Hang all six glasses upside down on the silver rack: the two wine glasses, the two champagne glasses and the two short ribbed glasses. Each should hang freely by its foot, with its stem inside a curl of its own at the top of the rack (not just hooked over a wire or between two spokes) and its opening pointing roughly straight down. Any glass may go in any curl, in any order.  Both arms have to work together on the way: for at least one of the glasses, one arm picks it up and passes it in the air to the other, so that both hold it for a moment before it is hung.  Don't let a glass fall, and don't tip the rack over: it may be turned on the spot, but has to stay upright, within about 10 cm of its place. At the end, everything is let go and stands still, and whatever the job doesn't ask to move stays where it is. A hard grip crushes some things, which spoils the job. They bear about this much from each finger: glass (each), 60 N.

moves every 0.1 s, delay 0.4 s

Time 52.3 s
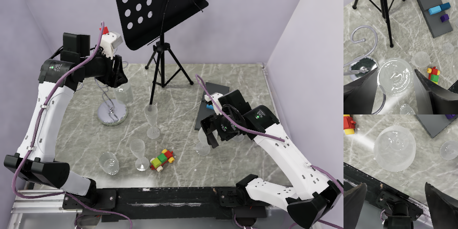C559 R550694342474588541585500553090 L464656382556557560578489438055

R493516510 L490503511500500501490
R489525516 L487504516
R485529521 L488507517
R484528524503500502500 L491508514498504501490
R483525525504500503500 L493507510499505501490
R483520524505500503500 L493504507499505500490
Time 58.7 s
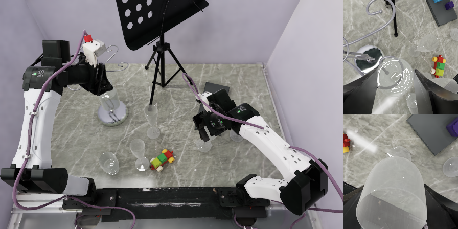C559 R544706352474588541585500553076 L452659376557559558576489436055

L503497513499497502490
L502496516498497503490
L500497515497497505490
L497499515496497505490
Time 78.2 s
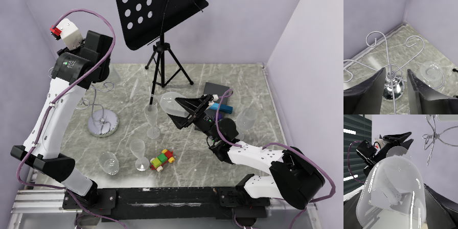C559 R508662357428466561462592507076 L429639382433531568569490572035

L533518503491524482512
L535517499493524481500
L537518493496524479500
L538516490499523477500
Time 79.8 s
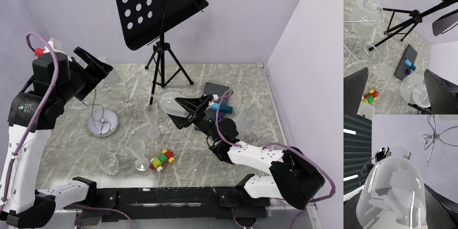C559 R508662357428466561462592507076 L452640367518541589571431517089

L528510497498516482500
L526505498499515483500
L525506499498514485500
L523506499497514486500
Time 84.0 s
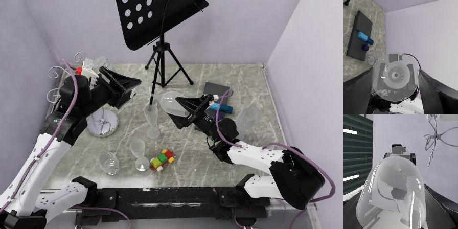C559 R508661357429465561461592507076 L478649365559520578537407496069

R498501500
R498501500
R498501500
hold
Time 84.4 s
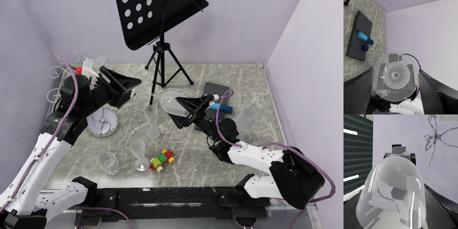C559 R508661357429465562461592507076 L478649365559520578537407496069

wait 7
R499501499500499499515
R499503499500499499515
R499505499500499499514
R501508502 L498496499
R513512502 L497492498
R525514500 L497492498
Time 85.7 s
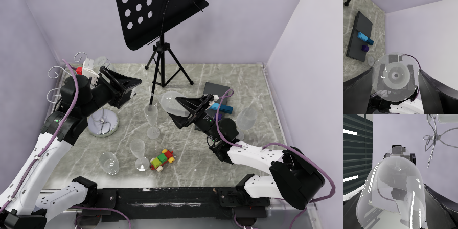C559 R508661357429466561461592507082 L478650365559521578537407497069

R539518497500503501500 L497492497
R549519495500503502500 L498492497
R547513491502502502500 L488488500502497502490
R541510490502500501500 L478483505501495505490
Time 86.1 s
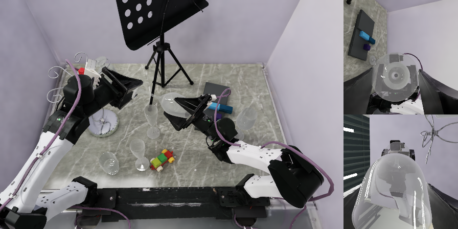C559 R507663356426467559463593505090 L479652366559522578538407498069

R522504490505497497500 L468479515501492508490
R507500491506495493500 L464477523501491510490
R496499492507494490500 L468486526499492512490
R492500495508495487500 L472495530496494512490
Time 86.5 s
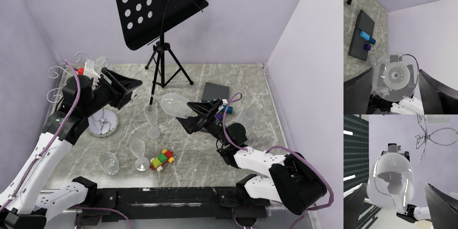C559 R519669356427469561465594506090 L478651366558523578539408498069

R491501497509497485500 L474498532496495512490
R491506498508498484500 L474495535496495512490
R494509500506499487500 L481496527498496510490
R493511500506499487500 L482496527498497509490
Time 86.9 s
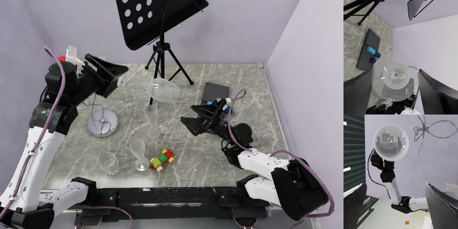C559 R520669353421470554470595509090 L466642373547524585545411500069

R492512500506499486500 L481497529498496509490
R490511499507498485500 L475494537498494510490
R492509499506499487500 L479496532498495508490
R492510497506499487500 L479500533498495509490
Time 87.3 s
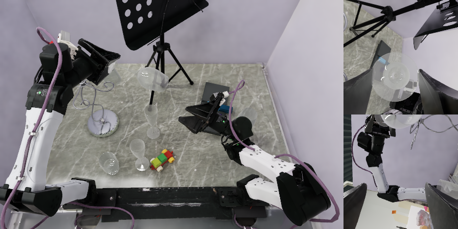C559 R517668352415475547481597516090 L459640383538530587553415506069

R492512497506499486500 L479501533497495510490
R490512496507498485500 L476497539498494511490
R493510498507499488500 L479499534499494509490
R494511498507499487500 L478505534498494510490
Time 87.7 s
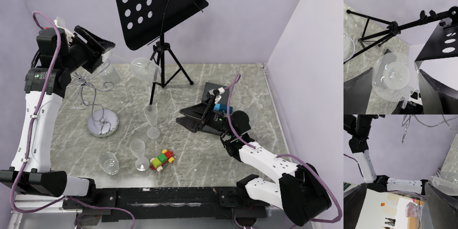C559 R513670351411483542492597522090 L454638393532533589558419509069

R494513498507498486500 L477507534497494511490
R492512497508497485500 L474502540498493512490
R494510497507498488500 L477504534498494510490
R494514497506498487500 L473512530497493512490
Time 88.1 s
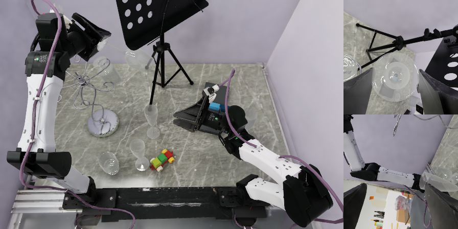C559 R510671349408490537501596527090 L449635403526535590563423511069

R493518498506498486500 L469516527496494514490
R491517497507498484500 L464514531497493517490
R494515499506499487500 L468511526498494514490
R494519500506499485500 L464519519496495516490
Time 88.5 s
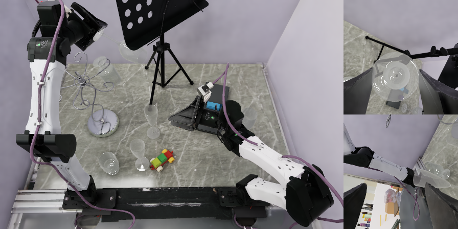C559 R506672347405499531510593535090 L443636415518537591569429515069

R494521501507499483500 L460523511494496518490
R492521501507498482500 L458519508496496520490
R491521499509497481500 L453518505496497523490
R492524499510497479500 L452520500495498525490
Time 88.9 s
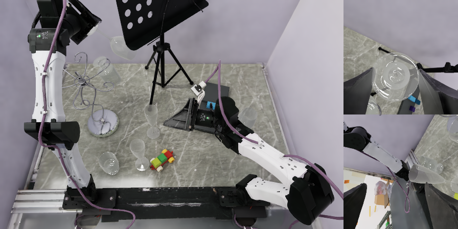C559 R503673344403507525518589543090 L436638424509539592576438519069

R495524501508498481500 L459520499495499522490
R495525500510498479500 L459523494494499524490
R495526500511497477500 L460515487496500526490
R492526498513495474500 L467503480499501529490
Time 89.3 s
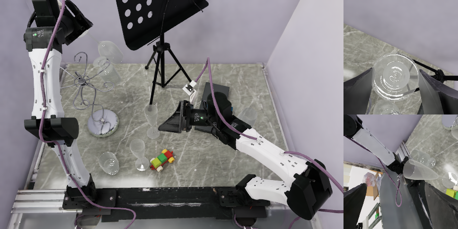C559 R498675342403518519525582552090 L425642425499543590584452523069

R492527497514494473500 L472489475503502530490
R495529498514495472500 L483480476505502526490
R498531497514495471500 L490479480506501522490
R500530498514495471500 L495483482506500516490
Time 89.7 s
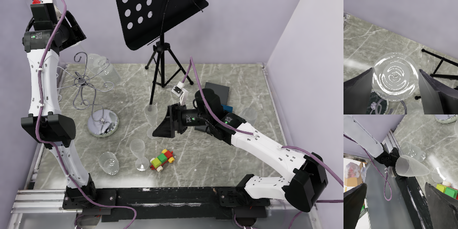C559 R494677339406532514534571562090 L414655424491552585592472527069

R501529499515494471500 L499491481504500511490
R502528500515494470500 L505495479503500507490
R503528500515494470500 L508493478503500505490
R508524502512497477500 L505490485504500504490
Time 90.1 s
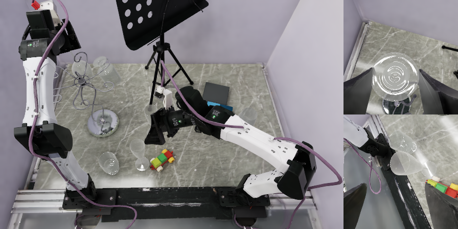C559 R488681336414550510539554574090 L409653416482549586596491525069

R510523503511497478500 L505490486504500504490
R512521504510498479500 L503493488503499504490
R507516505511497481500 L504498487502499503490
R507515504508498485500 L503497491502499503490
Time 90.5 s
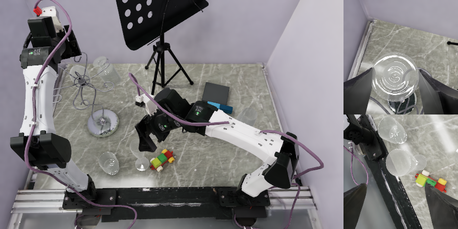C559 R484684333424565508541537584090 L410654411481548585597495525069

R510516504508499484500 L501495495502499503490
R510514506508499484500 L499494498503499503490
R506513505509498484500 L499496500502499503490
R507514504508499485500 L499496500502499502490
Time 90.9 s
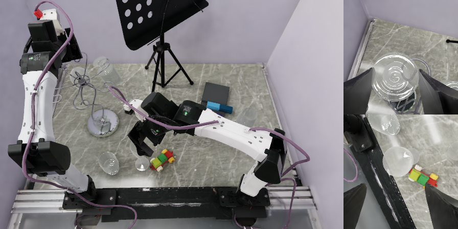C559 R482688331435576509538522590090 L412653406481547586597496524069

R509514504508499485500 L499495500502499502490
R510513505508499485500 L499496500
R510510506507500488500 L500497499
R511510507505501490500 L500497499
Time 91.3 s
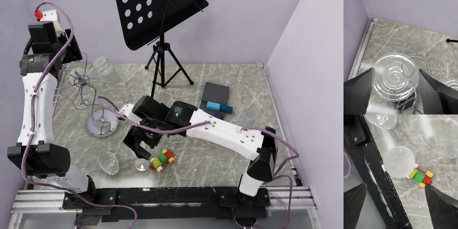C559 R481689330442581511535513593090 L412652405480546586597496524069

R513509508504502492500
R512507509503503494500
R510506509503503495500
R509506508502503495500
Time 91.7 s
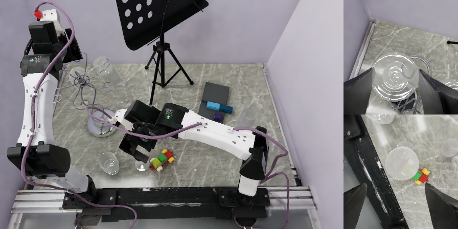C559 R480691329449585513532505595090 L412652405479545587597497525069

R508506508502503496500
R506505506501502497500
R503504504
R502503502
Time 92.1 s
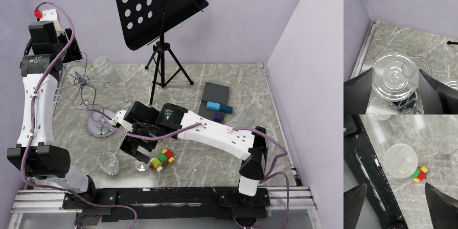C559 R481692329451586514532503595090 L412651405478544587597498525069

R502503501
R501503501
R501503501
R501503500
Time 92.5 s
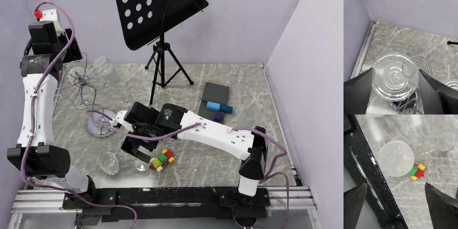C559 R482692330453587516533500594090 L412651405478544587597498525069

R501503499
R500502499
hold
hold
hold
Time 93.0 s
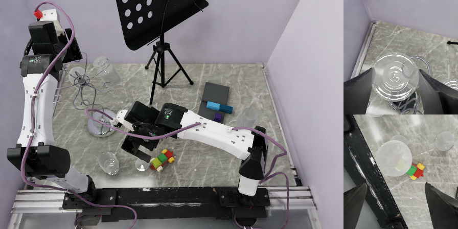C559 R483693330454587516534500594090 L412651405478544587597498525069

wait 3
R494505501500500500488 L503501497
R488512503500500500488 L506502494
R483519505500500500491 L510503491
R478522506 L512504488
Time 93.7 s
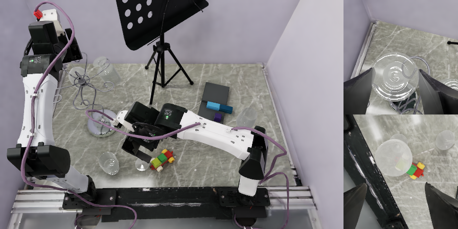C559 R483693330455588516534500594090 L412651405478544587597498525069

R479521506 L512505487
R481519505501500503500 L511504488
R484517504501500503500 L511504492
R485514503501500503500 L511506495
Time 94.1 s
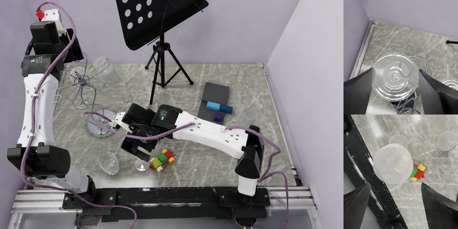C559 R481698331457589515534500594078 L414651405480544587597498524069

R488509502501500503500 L511507497
R491504501501500503500 L510507499499497499490
R493501500501500503500 L509507502499497499490
R495499499 L508507505499497499490
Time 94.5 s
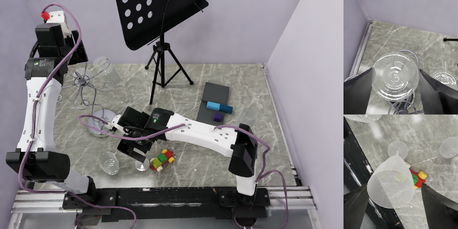C559 R477704333457589515534500594078 L418650403480543588598499522069

R496499499501500502460 L507507509499497498490
R497499499501500502460 L506506513499497498490
R497498499501500502466 L506505515499497498490
R498498500500500502482 L505503515499497499490
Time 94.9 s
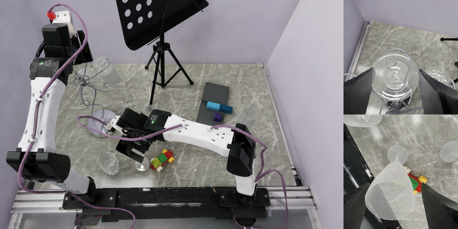C559 R475706333456588516534500594078 L423650403481543588598499522069

R498498500500500502482 L504502513500497499490
R498498501500501501482 L501502512499497499490
R498498500 L498504511499497499490
R498498500 L498504512499497498490
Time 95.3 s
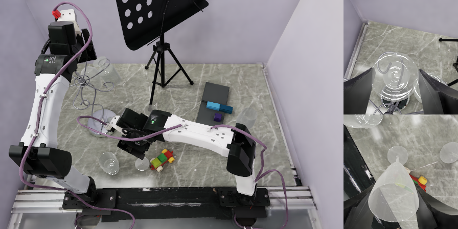C559 R475707333456588516534500594053 L425651406481544588598499522069

R499496500 L496505511499497498490
R501494500 L494505511499498498490
R501490500 L491505509499498498490
R501485499 L491505508
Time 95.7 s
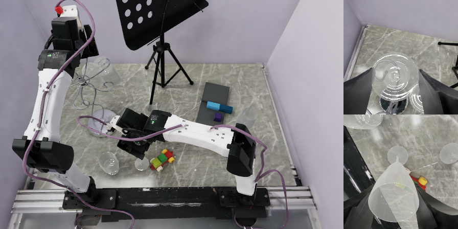C559 R475706334455588516534500594053 L426650410480543588597500522069

R501477499 L488504506
R502472499 L488504506
R504480499 L488504503499500497490
R506491498499500497490 L487504502499500497490
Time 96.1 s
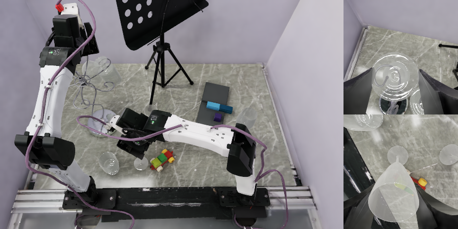C559 R474706334454587516534500594053 L425650413479543588597500524069

R508501497498500495490 L488505500500500496490
R507503497498500495490 L489505498500500495490
R506502498499500496490 L490506497501501494490
R505501498499500496490 L491507495501501494490
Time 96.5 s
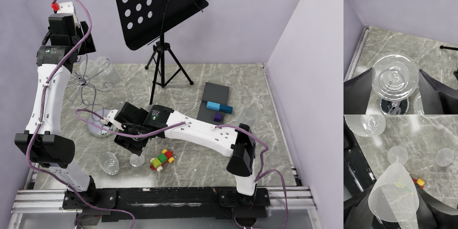C559 R473698334451585517534500594053 L422650414479543588597498524069

R504500499 L493509493502500494490
R502499500 L496507491503500494490
L498503490504500493490
L499501490505500493490
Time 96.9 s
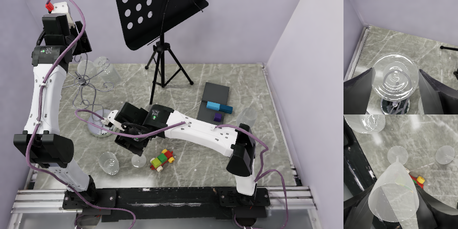C559 R474699334453587517534500594053 L419651414480544588597496524069

L499502492505499494490
L500505493504499495490
L500504495504499496490
L500504497504499497490
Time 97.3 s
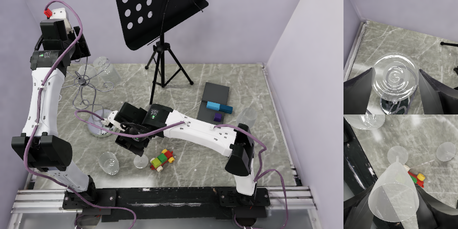C559 R475699334455588516534500594053 L417655412483546587597493523069

L500505498503499497490
L500506499503499497490
L500505499503499497490
L500505498502499497490
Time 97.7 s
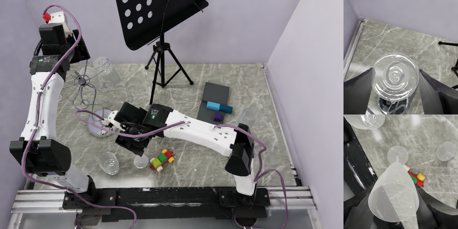C559 R475699334455588516534500594053 L418657410484545588597490523069

L500505497501499497490
L500505497
L500505497
L500505497
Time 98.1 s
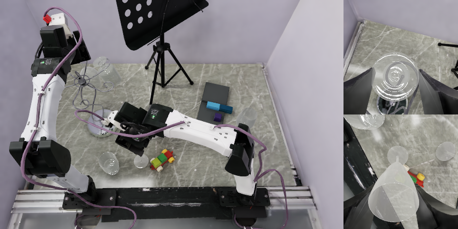C559 R475699334455588516534500594053 L418658411484543589597490523069

L499505497
L499505498
L499504498
L499504498
